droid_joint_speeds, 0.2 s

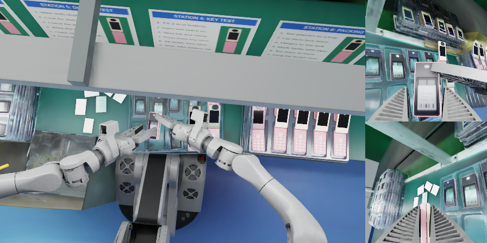R joints 19 -73 -127 -118 142 -17 0, 528 -28 200, 40 76 -51, 11 -59 -80, 16. L joints -28 73 130 -146 -139 -3 36, 475 18 209, 51 -52 -69, -11 -83 54, 61. Camera 346 -137 1328, 15 2 -99, 9 -100 0

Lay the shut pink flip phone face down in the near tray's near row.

[0.00, 0.00, 0.00, 0.00, 0.00, 0.00, 0.00, 1.00, -0.02, -0.17, 0.11, 0.05, -0.01, -0.15, -0.06, 0.48]
